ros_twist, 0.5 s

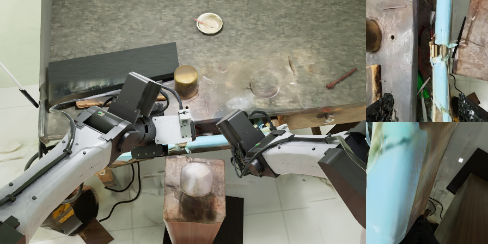R 337 -141 -53, 43 -3 -90, -88 -26 -41, 0. L 344 53 88, 32 -34 -88, -94 -1 -34, 59. Camera 25 30 836, 41 -3 -91, -11 -99 -1

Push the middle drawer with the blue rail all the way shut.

right_twist: {linear: {x: 0.044, y: 0.000, z: -0.001}, angular: {x: 0.00, y: -0.01, z: 0.00}}
right_gripper: {position: 0.001}
left_twist: {linear: {x: 0.000, y: 0.000, z: -0.001}, angular: {x: 0.00, y: 0.00, z: 0.00}}
left_gripper: {position: 0.060}
